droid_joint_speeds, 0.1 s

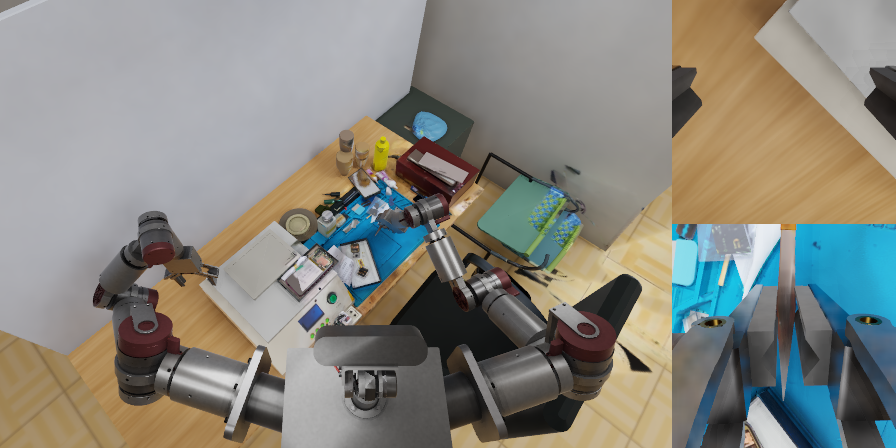R joints 155 -97 -91 -48 -3 82 55, 581 -118 57, 46 11 -88, -44 -83 -34, 9. L joints 36 48 -65 -113 -79 130 -70, 314 468 156, -2 0 -100, 3 -100 0, 82. Camera -146 44 1263, 52 1 -86, 0 -100 -1

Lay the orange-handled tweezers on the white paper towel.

[-0.01, 0.05, 0.17, 0.24, -0.15, -0.56, 0.81, 1.00, 0.00, 0.00, 0.00, 0.00, 0.00, 0.00, 0.00, 0.01]
